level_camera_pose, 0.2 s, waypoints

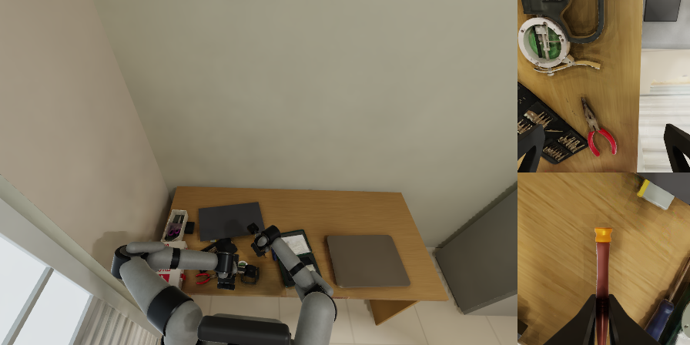R 36 1161 543, -14 97 21, 80 -1 59, 9. L -97 1083 388, -1 100 9, -9 9 -99, 88. Camera 1209, 2 75 67, 100 -2 0
R509790386486597521580499559009 L476771347499600509491509401088

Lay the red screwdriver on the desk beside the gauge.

R509789386486597522581499559000 L474769347498600509491509401090
